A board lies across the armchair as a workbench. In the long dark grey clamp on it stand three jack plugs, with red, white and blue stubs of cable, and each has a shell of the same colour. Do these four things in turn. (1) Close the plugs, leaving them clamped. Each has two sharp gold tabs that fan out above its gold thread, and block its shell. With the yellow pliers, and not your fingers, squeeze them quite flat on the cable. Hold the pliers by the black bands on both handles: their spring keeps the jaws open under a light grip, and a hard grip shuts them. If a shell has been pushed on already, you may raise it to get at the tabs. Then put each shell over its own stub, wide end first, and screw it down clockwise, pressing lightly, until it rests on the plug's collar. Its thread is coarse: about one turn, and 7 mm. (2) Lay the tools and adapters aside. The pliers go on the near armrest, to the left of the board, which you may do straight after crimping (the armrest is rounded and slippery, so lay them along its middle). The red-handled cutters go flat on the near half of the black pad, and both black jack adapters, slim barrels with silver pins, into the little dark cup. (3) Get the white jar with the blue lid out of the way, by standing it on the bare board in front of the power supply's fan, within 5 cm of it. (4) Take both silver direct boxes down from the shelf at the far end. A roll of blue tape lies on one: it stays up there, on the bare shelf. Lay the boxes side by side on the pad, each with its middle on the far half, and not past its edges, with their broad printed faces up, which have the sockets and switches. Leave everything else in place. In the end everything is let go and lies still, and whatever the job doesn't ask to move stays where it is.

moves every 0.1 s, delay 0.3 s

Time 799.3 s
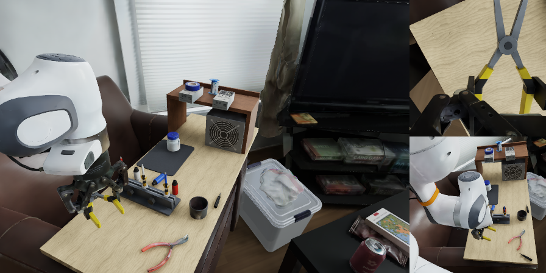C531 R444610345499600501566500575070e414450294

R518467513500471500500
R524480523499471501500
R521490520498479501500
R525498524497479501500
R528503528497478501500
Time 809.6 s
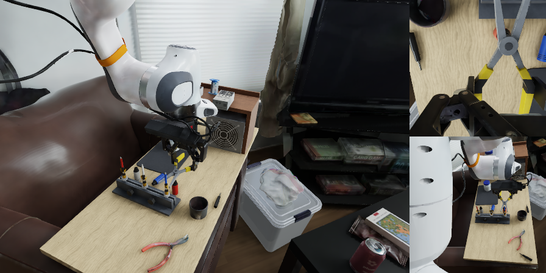C531 R489617391500600500409500542070e443471319

R489503534501500500500
R478505529501502500500
R470506525501502500500
R477505520
R479505510502502500500
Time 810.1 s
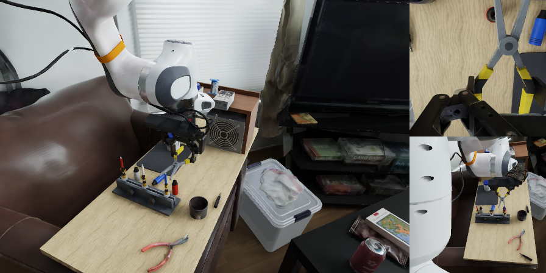C531 R486615399502600503408501540070e441472321

R482504501
R483504495
R485501495
R488499493
R491498492
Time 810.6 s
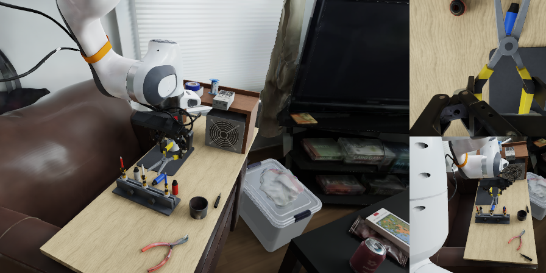C531 R478616404502600505409500540070e438472323

R493498491
R494498490
R495499491
R495499490
R496499492
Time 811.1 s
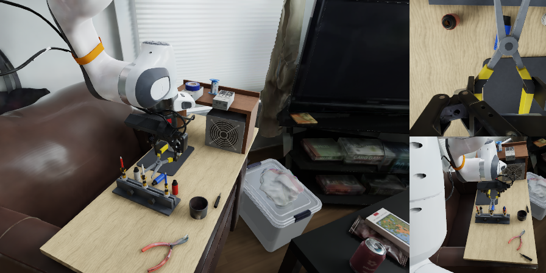C531 R474616401502600505409500541070e437470322

R498499495
R500499497
hold
hold
hold
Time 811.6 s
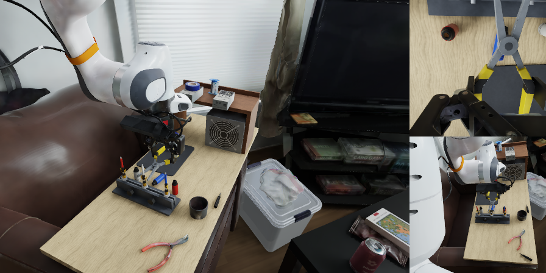C531 R473616398502600505409500540070e436469321

R501501500
R500502500
R500502501
R500502502
R500502502501500500460
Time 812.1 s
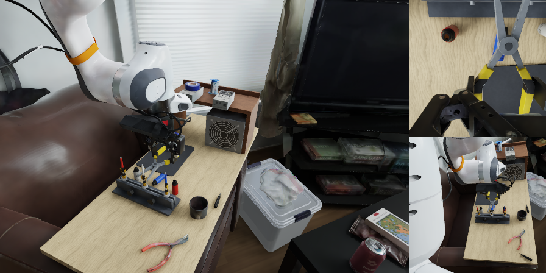C531 R473616398502600505409500542070e436469321

R500502502501500500460
R499502502500500500460
R498503500499499501460
R497504498499499501460
R497504498499499501460
